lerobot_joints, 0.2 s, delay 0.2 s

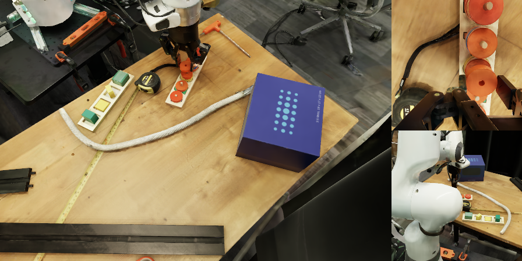R joints 12 21 -1 -131 0 152 83, 529 104 69, 0 1 -100, 94 33 1, 35. Camera 878 -259 644, -29 34 -89, 76 65 0
{"j1.pos": 11.9, "j2.pos": 20.6, "j3.pos": -0.8, "j4.pos": -130.6, "j5.pos": -0.2, "j6.pos": 152.5, "j7.pos": 82.9, "grip.pos": 45}

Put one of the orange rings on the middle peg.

{"j1.pos": 12.4, "j2.pos": 21.4, "j3.pos": -1.2, "j4.pos": -129.7, "j5.pos": -1.4, "j6.pos": 151.5, "j7.pos": 84.7, "grip.pos": 1}
